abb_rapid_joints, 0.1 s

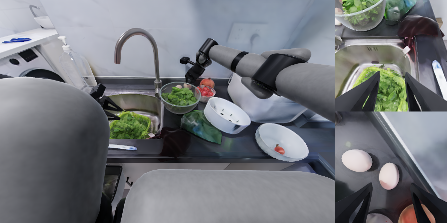R joints -69 6 -46 -46 13 50 -46, 697 -71 70, 34 25 -91, 79 -59 14, 61. L joints -46 99 -64 -107 47 -34 -64, 380 268 97, 11 -83 -55, -99 -6 -11, 40. Torso joints 519. Base. Camera 66 62 436, 70 1 -72, 1 -100 0
T_ROB_R: MoveAbsJ [-68.6,5.9,-45.9,-45.5,12.7,49.6,-46.5], vmax, fine, tool0;
T_ROB_R: g_MoveTo 60.7;
T_ROB_L: MoveAbsJ [-46.4,98.6,-63.7,-106.5,46.9,-33.5,-63.6], vmax, fine, tool0;
T_ROB_L: g_MoveTo 39.6;
Set_torso [519.2];
Set_base [0.0,0.0,0.0];

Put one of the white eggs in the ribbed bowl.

T_ROB_R: MoveAbsJ [-68.6,5.9,-45.8,-45.6,12.6,49.6,-46.7], vmax, fine, tool0;
T_ROB_R: g_MoveTo 62.1;
T_ROB_L: g_MoveTo 40.3;
